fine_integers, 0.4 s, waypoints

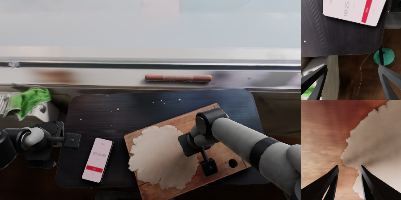R 340 -263 34, 0 0 -100, -39 92 0, 39. L 293 184 134, -3 1 -100, -100 -2 3, 89. Camera 170 -152 750, 45 6 -89, 5 -100 -5
33967,-26293,3375,6194,-30765,41,3856,29339,18363,13441,22349,-21838,-418,8905

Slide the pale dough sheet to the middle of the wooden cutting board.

33983,-26016,3182,6224,-30840,85,3399,29339,18363,13441,22349,-21838,-418,8905
